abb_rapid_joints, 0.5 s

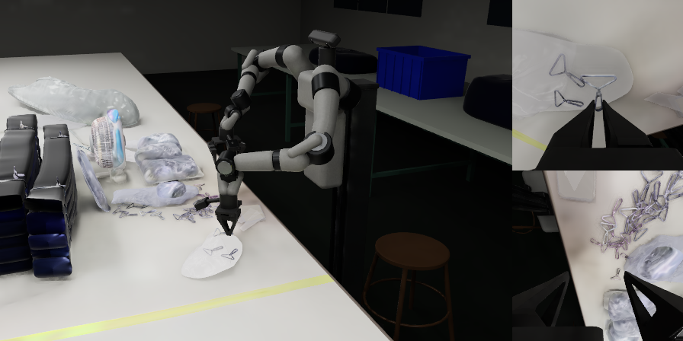R joints -53 74 -74 -141 -6 59 -57, 306 -189 152, 0 -1 -100, 100 -3 0, 89. L joints -33 39 -41 -95 59 82 10, 416 204 49, 0 0 -100, -52 -85 0, 13. Camera 857 1705 830, -31 -89 -34, -94 33 0
T_ROB_R: MoveAbsJ [-53.0,73.5,-73.9,-140.6,-6.2,58.6,-56.8], vmax, fine, tool0;
T_ROB_R: g_MoveTo 88.9;
T_ROB_L: MoveAbsJ [-32.6,39.3,-41.2,-95.1,58.8,82.5,10.2], vmax, fine, tool0;
T_ROB_L: g_MoveTo 12.8;

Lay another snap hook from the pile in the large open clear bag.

T_ROB_L: MoveAbsJ [-35.2,37.0,-46.6,-87.0,51.5,76.5,1.5], vmax, fine, tool0;
T_ROB_L: g_MoveTo 25.4;
